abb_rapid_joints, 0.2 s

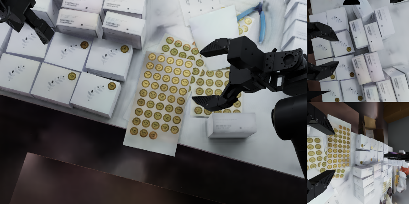R joints -47 -29 39 -90 -4 35 80, 512 -14 105, -6 70 -71, 100 8 0, 108. L joints 61 139 47 -58 115 78 -4, 513 391 111, -1 1 -100, -17 -99 -1, 69. Camera 232 6 895, 24 7 -97, 27 -96 0
T_ROB_R: MoveAbsJ [-46.6,-29.0,39.2,-89.5,-4.0,35.1,79.8], vmax, fine, tool0;
T_ROB_R: g_MoveTo 107.8;
T_ROB_L: MoveAbsJ [61.1,139.4,46.7,-58.3,115.1,77.7,-4.5], vmax, fine, tool0;
T_ROB_L: g_MoveTo 68.7;

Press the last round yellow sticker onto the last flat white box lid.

T_ROB_L: MoveAbsJ [53.6,135.0,44.1,-66.6,124.0,78.8,4.6], vmax, fine, tool0;
T_ROB_L: g_MoveTo 107.4;
